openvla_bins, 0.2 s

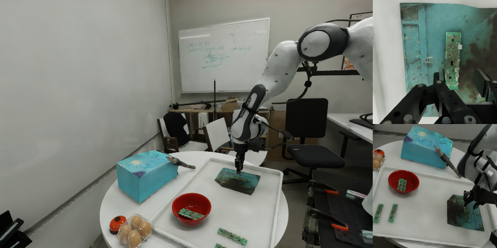R 291 250 984, 5 96 27, -49 25 -83, 45. Camera 590, -5 -96 -27

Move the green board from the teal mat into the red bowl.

128 128 128 128 128 128 129
